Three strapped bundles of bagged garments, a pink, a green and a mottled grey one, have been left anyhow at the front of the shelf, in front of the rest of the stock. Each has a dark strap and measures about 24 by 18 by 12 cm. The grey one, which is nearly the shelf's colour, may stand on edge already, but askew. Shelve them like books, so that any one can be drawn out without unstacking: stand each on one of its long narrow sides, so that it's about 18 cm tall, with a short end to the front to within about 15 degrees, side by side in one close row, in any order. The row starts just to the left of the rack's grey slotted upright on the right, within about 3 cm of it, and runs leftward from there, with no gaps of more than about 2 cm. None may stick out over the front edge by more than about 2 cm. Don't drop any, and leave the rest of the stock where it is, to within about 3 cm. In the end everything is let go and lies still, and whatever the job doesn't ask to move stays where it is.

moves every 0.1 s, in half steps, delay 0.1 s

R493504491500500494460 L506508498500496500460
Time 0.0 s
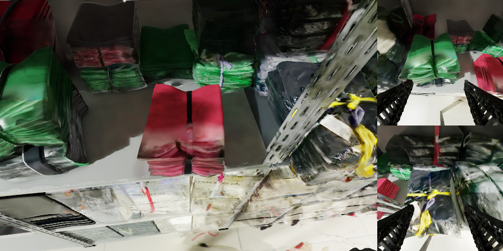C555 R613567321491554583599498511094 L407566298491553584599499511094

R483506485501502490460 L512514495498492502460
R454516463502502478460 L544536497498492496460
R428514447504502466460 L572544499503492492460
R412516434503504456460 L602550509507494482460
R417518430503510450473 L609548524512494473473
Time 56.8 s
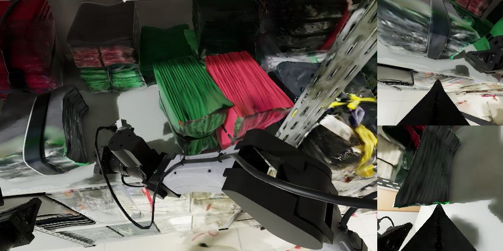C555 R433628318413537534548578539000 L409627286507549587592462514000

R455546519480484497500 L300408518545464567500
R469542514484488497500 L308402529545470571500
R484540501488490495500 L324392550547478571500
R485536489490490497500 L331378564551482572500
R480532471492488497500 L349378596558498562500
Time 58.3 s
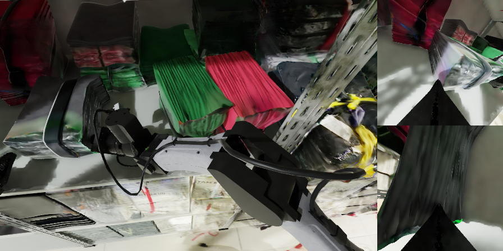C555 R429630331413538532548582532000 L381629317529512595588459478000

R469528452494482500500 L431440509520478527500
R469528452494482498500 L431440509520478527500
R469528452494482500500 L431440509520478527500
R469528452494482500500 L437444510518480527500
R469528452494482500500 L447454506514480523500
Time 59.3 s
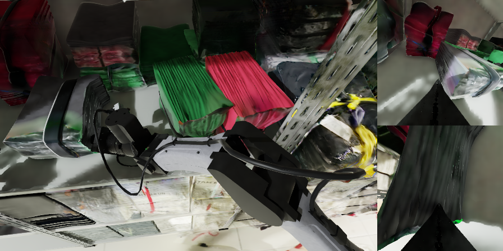C555 R429630331413538532548582532000 L373622319521507598594470482000

R469528452494482500500
R469528452494482500500
R471528452494482500500 L502504498
R469528452494482500500 L502504498
R469528452494482500500 L504504498
R469528452494482500500 L502504500
R469528452494482500500 L502504500
R469528452494482500500 L502504498
R469528452494482500500 L502504498
R471528452494482500500 L502504500
R500500500500500500500 L500500500500500500500
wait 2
R498502496
R498502494
R498502496
R498502496
R496502494
R496502494
R498502496 L496504504497494492500
R498502496 L494508506491488483500
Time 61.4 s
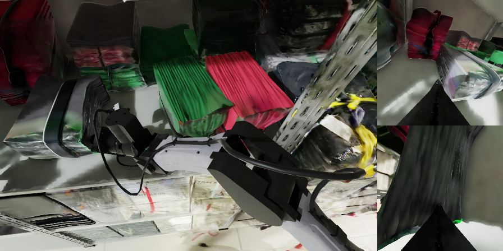C555 R429630331413538532548582532000 L372621319520506598594472483000

R496502494 L495514512482480467500
R498502496 L497518516475474452500
R498500496 L513530521464476439500
R498502496 L521544521457476431500
R498500496 L526548526447480430500
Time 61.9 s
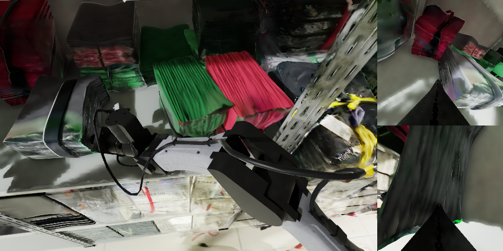C555 R429630331413538532548582532000 L371620322511512599588453496000

R498500496 L530550530438482434500
R498498498 L530538536433492453500
R498496502502500502500 L531530538428502471500
R501494508510504503500 L534534528425514481500
R503492512516508505500 L541542515423522489500
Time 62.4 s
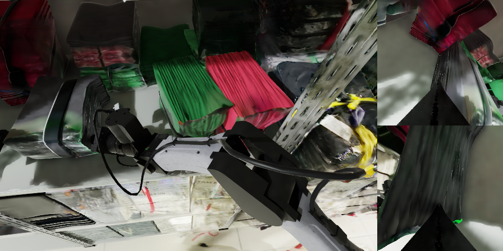C555 R429630331413538532548582532000 L375621330512536592573433516000

R505492514522510506500 L546548505425528485500
R507492519526512504500 L548554501427532481500
R509496517528512500500 L540562505441526478500
R511504517528512498500 L534562502455522481500
R493506512522508496500 L546554497471516486500
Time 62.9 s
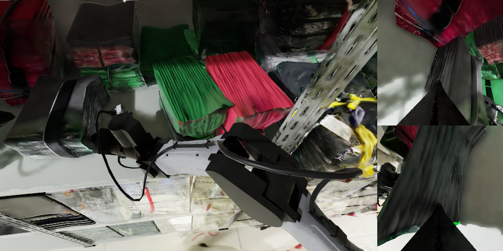C555 R430630332414533538547580537000 L378617341526563573573438528000

R472504504516506497500 L554540500483512491500
R464482497514500505500 L568526501493516485500
R463468491515496511500 L576514499498520478500
R463450485517492517500 L581504496500522472500
R459432479519490521500 L596494499502528468500
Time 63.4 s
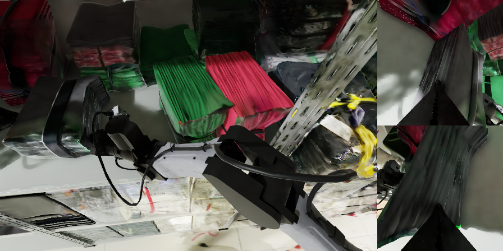C555 R429629332414531541548578540000 L382618342531567568573437528000

R459430477518490523500 L604488497504530466500
R459426477518490523500 L610480498505532464500
R463428479518490523500 L617470496507534464500
R467430480519492521500 L623462497508536465500
R473432482519492521500 L631450495510538465500
R479434483519492521500 L641440494513540463500
R487438485519492519500 L653430495515542463500
R491442487517492517500 L661424495515544463500
R497446490515492513500 L667424494515544463500
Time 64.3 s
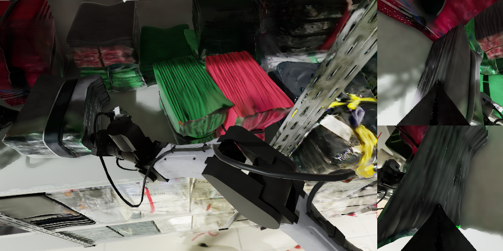C555 R429629332414529542547578542000 L384616342532566568574437526000

R501450490513494511500 L673426494515546461500
R505454492511494509500 L675430494515546461500
R506456494510494507500 L675438494511544459500
R508456495510494507500 L669452494509544459500
R510456499510496505500 L663464491505542458500
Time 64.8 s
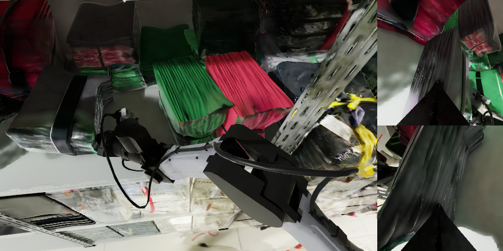C555 R433631333415529543547578541000 L392607344534562571576438517000

R515460487510500503500 L651476489503538460500
R521462479510504503500 L639488486499536462500
R526456442510506503500 L627496485496532466500
R526452410510506503500 L613504486496530470500
R522444385510506505500 L605508489496526474500
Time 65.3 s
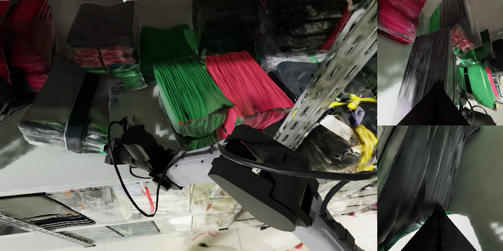C555 R439634326416534542551576540000 L403600345543556571574433508000

R518434381509506509500 L601508491496524478500
R515434405507508511500 L607504495497524480500
R515442429505508510500 L610502502499524482500
R510454471505510510500 L628502505499524484500
R510464497503510508500 L640506506499524484500
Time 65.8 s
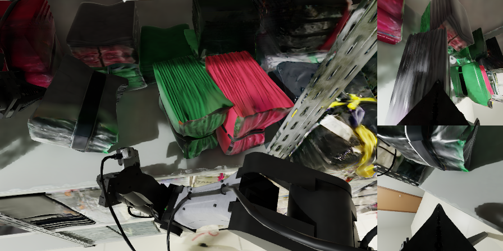C555 R441630300415534539550575543000 L411596346547552571573431503000

R507468513504510506500 L646516504497522486500
R505468514504508506500 L642530502491516487500
R507466515506508506500 L623542497485510489500
R511466513505506508500 L601548495481502491500
R523466516506506506500 L577542493480498493500
